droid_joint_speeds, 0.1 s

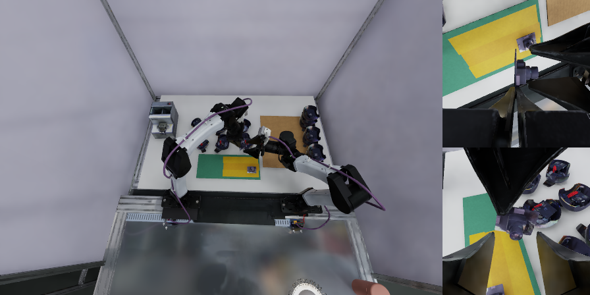R joints 30 75 29 36 -44 -6, 248 -27 178, 25 96 -13, 97 -26 -2, 52. L joints -42 104 101 -67 12 -31, 251 13 196, 11 -36 -93, -24 -91 33, 2. Camera -182 57 966, 47 5 -88, 4 -100 -3

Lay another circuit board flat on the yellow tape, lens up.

[0.01, 0.01, 0.00, 0.02, 0.02, 0.00, 0.41, 0.00, 0.00, 0.00, 0.01, 0.00, 0.00, 1.00]
